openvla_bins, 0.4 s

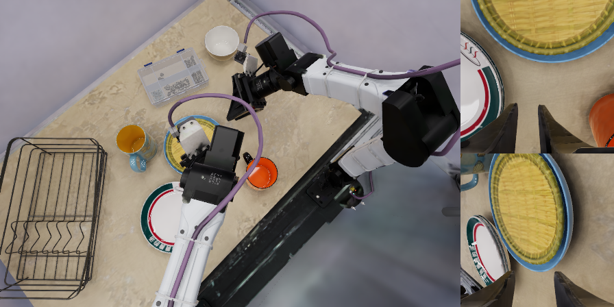R 9 -109 703, -78 28 56, 54 -15 83, 35. L -60 49 636, -32 -15 93, 81 -56 19, 18. Camera 767, -1 -24 -97

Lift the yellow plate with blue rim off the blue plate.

128 128 128 128 128 128 103 93 119 139 139 125 130 0
